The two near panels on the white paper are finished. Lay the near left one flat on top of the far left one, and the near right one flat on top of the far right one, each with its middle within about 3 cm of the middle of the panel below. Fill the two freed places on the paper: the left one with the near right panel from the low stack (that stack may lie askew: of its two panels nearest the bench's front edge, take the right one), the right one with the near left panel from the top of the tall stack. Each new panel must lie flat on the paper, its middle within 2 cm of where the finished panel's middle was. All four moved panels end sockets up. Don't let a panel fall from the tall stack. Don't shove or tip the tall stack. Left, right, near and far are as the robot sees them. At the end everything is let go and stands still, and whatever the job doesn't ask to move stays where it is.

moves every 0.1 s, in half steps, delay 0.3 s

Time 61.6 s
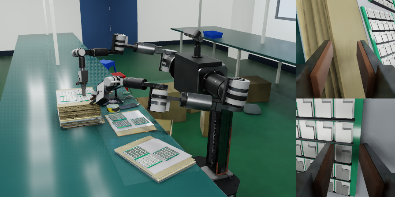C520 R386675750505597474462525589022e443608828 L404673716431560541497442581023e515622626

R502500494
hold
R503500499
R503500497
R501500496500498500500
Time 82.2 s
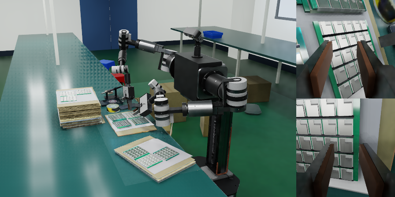C520 R465707768507597477464524590022e451603864 L475704745438565543494441581023e517643628

R488436515493500502530 L534438423501496475530
R486436514493500502511 L535440421499496474511
R486436516493500502500e533472538 L535440421499496472500
R488436515493502502500e534472536 L537440422499496472500
R488436517 L539440423499496474500
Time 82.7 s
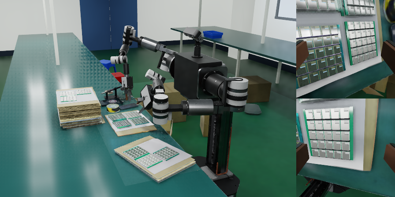C520 R462689772506596472463528589073e459597875 L484688724453579540476445580073e516633611

R488436515495500502500 L540440425499498474500
R488436515493500502500 L549442430499498472500
R488436515493500502500 L555442435499498474500
R493464508 L530466464498500487500e510476472
R497490501 L505490493e504486489
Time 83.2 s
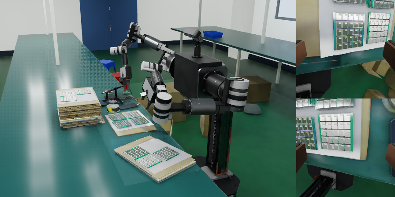C520 R459672777505594467463532587073e466593883 L496672704475589538460455580073e518626596

hold
hold
hold
hold
hold
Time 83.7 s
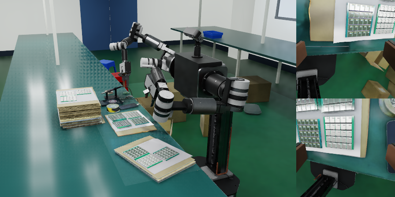C520 R458667778505594466463534587073e469592887 L500668699480591537458458580073e520623591

hold
hold
hold
hold
hold
